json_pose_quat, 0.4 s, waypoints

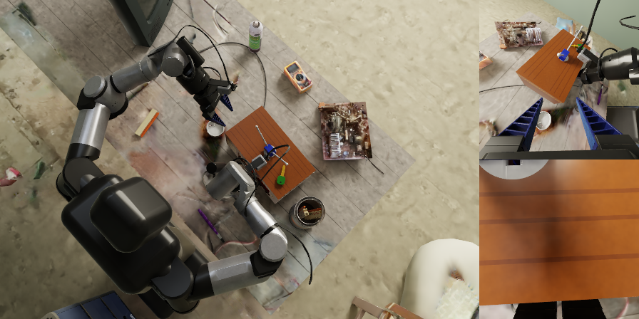R 414 -113 78, 43 -8 -90, -15 -99 1, 8. L 481 80 250, 10 -74 -66, -88 -38 29, 70. Camera 210 -256 1451, 15 16 -97, 70 -71 -1
{"right": {"position": [0.414, -0.113, 0.078], "rotation": [0.024, 0.972, -0.072, 0.224], "gripper": 0.008}, "left": {"position": [0.481, 0.080, 0.250], "rotation": [0.326, 0.793, -0.450, 0.248], "gripper": 0.070}}

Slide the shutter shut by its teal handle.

{"right": {"position": [0.406, -0.172, 0.077], "rotation": [0.027, 0.972, -0.072, 0.224], "gripper": 0.000}, "left": {"rotation": [0.326, 0.794, -0.450, 0.248]}}
